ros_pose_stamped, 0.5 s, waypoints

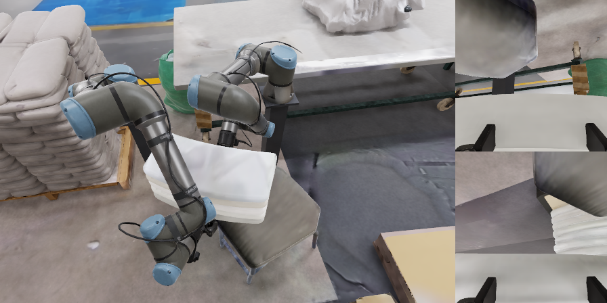R -323 -7 -104, -77 35 -53, -42 -91 0, 88. L -519 83 -100, 79 -36 -49, 42 91 0, 88. Camera -989 28 843, 63 -7 -78, -15 -99 -3
right_pose: {position: {x: -0.3233, y: -0.0072, z: -0.1039}, orientation: {x: -0.853, y: 0.187, z: 0.476, w: 0.102}}
right_gripper: {position: 0.0876}
left_pose: {position: {x: -0.5186, y: 0.0827, z: -0.0996}, orientation: {x: 0.183, y: 0.842, z: -0.109, w: 0.495}}
left_gripper: {position: 0.0876}

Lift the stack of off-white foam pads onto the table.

right_pose: {position: {x: -0.2876, y: 0.0084, z: -0.0746}, orientation: {x: -0.864, y: 0.113, z: 0.486, w: 0.062}}
left_pose: {position: {x: -0.4879, y: 0.0636, z: -0.0750}, orientation: {x: 0.111, y: 0.853, z: -0.064, w: 0.506}}
left_gripper: {position: 0.0875}
